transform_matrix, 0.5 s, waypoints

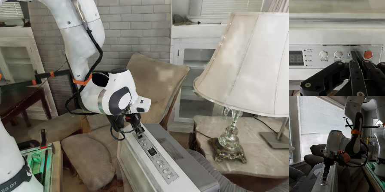R 458 119 269, 21 3 -98, -6 100 2, 0. Camera 240 -461 793, 35 82 -46, 91 -41 -2
matrix: -0.976 -0.059 0.211 0.458 -0.054 0.998 0.030 0.119 -0.212 0.017 -0.977 0.269; gripper: 0.000

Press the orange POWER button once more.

matrix: -0.979 -0.059 0.193 0.451 -0.053 0.998 0.036 0.140 -0.195 0.025 -0.980 0.287
